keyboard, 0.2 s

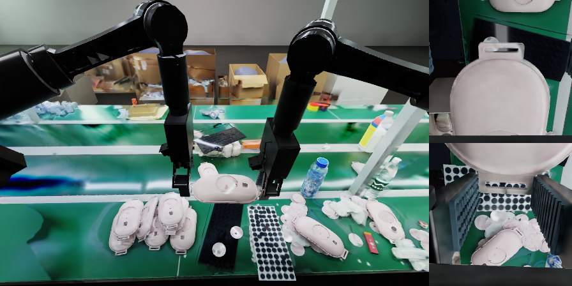R 133 403 326, 0 99 12, -3 -12 99, 37. L -68 378 330, 0 100 1, 1 -1 100, 84. Base. Camera 736, 0 61 80, 100 -1 0

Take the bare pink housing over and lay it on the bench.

R> r22 w3 x17
